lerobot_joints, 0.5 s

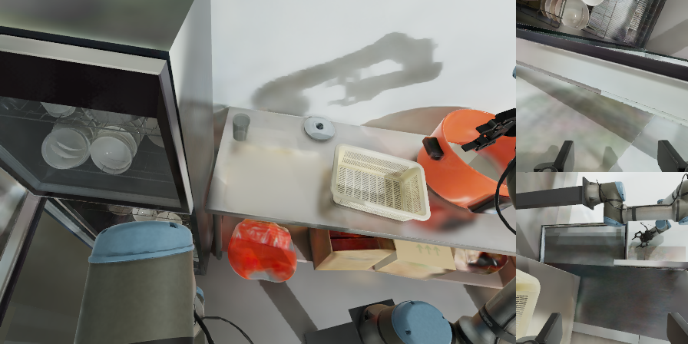R joints -129 -122 -48 -163 133 109, 401 -567 425, -9 94 -33, -3 33 94, 88. L joints -3 -88 -114 -60 60 -193, 295 763 231, 50 7 -87, -86 -10 -50, 73. Camera 46 195 939, 53 -20 -82, -21 -97 10
{"right_j1.pos": -129.3, "right_j2.pos": -121.5, "right_j3.pos": -47.7, "right_j4.pos": -162.9, "right_j5.pos": 132.9, "right_j6.pos": 109.1, "right_grip.pos": 100, "left_j1.pos": -3.4, "left_j2.pos": -88.5, "left_j3.pos": -113.7, "left_j4.pos": -59.8, "left_j5.pos": 60.2, "left_j6.pos": -193.2, "left_grip.pos": 83}

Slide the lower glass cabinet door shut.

{"right_j1.pos": -129.3, "right_j2.pos": -121.5, "right_j3.pos": -47.7, "right_j4.pos": -162.9, "right_j5.pos": 132.9, "right_j6.pos": 109.1, "right_grip.pos": 100, "left_j1.pos": -3.3, "left_j2.pos": -88.9, "left_j3.pos": -114.2, "left_j4.pos": -59.2, "left_j5.pos": 59.8, "left_j6.pos": -192.9, "left_grip.pos": 37}
